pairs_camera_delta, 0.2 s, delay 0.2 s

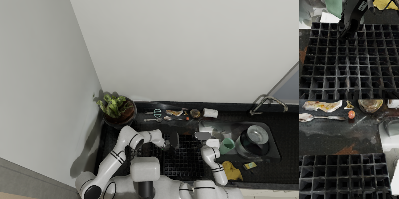R 330 328 1252, 1 15 99, 100 3 -1, 43. L 170 370 1221, 47 50 73, -3 83 -56, 45. Camera 1283, 0 -56 -83

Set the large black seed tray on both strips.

R: position x=-1 y=+10 z=+5 rotation rx=-0.1 ry=-0.1 rz=-0.1 grip=-1 | L: position x=-4 y=+6 z=+9 rotation rx=-0.2 ry=-0.2 rz=-0.3 grip=-1
